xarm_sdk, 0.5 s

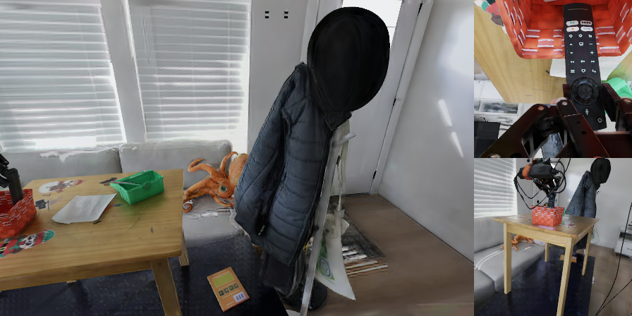R 549 237 147, 17 -64 -75, 96 28 -3, 35. Camera 0 -419 463, 92 2 -39, 3 -100 1
arm.set_servo_cartesian([549.0, 237.2, 147.4, -178.1, 41.1, 107.8])
arm.set_gripper_position(339)

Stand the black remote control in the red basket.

arm.set_servo_cartesian([551.0, 236.3, 131.3, -179.6, 41.3, 107.1])
arm.set_gripper_position(2)
